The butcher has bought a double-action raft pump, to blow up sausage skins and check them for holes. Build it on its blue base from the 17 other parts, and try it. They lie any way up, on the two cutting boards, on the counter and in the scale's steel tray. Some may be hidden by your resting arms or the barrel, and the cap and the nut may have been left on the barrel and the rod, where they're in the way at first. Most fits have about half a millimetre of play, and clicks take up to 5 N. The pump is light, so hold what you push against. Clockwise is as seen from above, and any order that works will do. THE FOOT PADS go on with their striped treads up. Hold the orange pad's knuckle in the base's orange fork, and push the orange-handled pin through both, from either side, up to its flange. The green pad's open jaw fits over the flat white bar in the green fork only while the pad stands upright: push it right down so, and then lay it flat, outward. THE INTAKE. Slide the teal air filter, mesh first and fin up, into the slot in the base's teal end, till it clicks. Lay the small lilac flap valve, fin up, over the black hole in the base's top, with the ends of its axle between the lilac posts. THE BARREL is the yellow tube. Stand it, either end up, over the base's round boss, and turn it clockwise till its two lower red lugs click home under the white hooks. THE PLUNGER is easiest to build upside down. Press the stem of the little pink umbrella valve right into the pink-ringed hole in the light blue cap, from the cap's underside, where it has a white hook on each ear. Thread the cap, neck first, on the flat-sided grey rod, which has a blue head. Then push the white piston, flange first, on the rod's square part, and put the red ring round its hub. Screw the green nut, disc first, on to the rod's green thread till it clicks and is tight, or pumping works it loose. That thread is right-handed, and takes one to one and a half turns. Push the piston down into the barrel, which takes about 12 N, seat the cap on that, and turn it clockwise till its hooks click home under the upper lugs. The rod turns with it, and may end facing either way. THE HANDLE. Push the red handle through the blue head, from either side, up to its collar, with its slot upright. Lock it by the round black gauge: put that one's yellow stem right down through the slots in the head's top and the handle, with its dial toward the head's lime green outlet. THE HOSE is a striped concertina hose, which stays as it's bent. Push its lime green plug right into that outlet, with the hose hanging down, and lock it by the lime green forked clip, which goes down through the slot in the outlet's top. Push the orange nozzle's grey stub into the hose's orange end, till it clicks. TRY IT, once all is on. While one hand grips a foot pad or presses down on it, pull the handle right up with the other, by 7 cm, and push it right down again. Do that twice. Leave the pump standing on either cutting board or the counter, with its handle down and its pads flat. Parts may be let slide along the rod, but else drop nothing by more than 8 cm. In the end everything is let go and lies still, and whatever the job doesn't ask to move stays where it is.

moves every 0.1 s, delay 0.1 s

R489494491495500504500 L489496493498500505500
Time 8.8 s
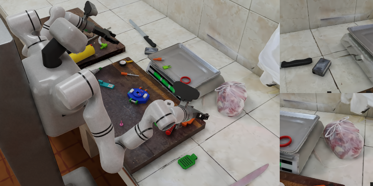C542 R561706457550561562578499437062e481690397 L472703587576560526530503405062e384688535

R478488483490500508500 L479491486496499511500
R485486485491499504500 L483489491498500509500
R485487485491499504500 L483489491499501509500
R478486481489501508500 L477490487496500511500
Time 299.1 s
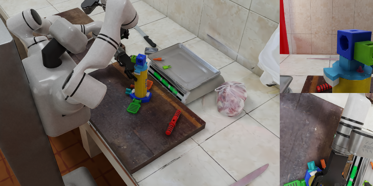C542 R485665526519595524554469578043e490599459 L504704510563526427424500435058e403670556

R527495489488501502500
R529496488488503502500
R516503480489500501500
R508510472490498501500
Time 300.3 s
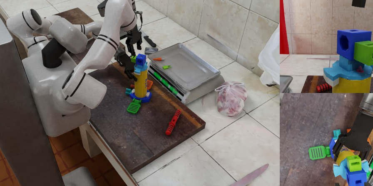C542 R499668507515599495550497586043e490602461 L504704510563526427424500435058e403670556

R501502493498499500500
R501502493
R501502493498499501500
R501502495
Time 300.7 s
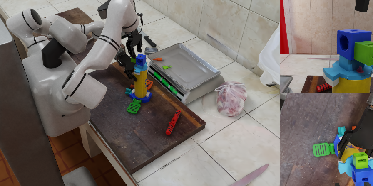C542 R499669504516599492549499587043e491603460 L504704510563526427424500435058e403670556

R500501498
Re497496499
Re497496499
R500498501
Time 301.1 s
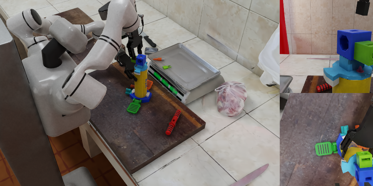C542 R500670503515599491549500587043e492602460 L504704510563526427424500435058e403670556

hold
hold
hold
hold
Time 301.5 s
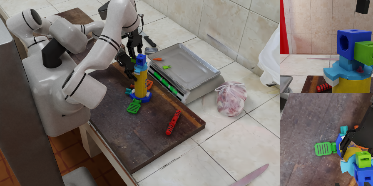C542 R499670503515599492549500587043e492602460 L504704510563526427424500435058e403670556

hold
hold
R502504486501507499490
R504509472502515498490
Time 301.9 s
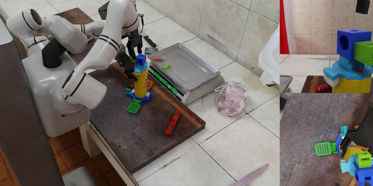C542 R499670503515599492551499586041e493602459 L504704510563526427424500435058e403670556

R505507476501510499494
R505507477502510499500
R504510471503515498500
R506508475502510499500
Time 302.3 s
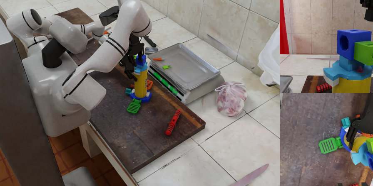C542 R500673492516598492567496574034e502601450 L504704510563526427424500435058e403670556

R507510478503510499500
R508515474504515499500
R508512477502511499500
R510514479502511499500
